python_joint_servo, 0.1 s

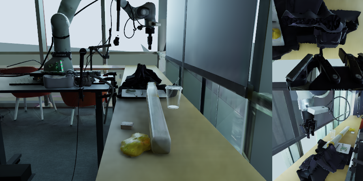R joints 12 28 13 -97 -8 125 27, 620 261 311, 0 1 -100, -1 100 1, 46. Camera 512 -1566 365, 0 98 -22, 100 0 0
arm.servo_j([0.202, 0.491, 0.228, -1.687, -0.135, 2.173, 0.467])
arm.gripper.move(0.046)

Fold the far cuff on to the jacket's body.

finish()
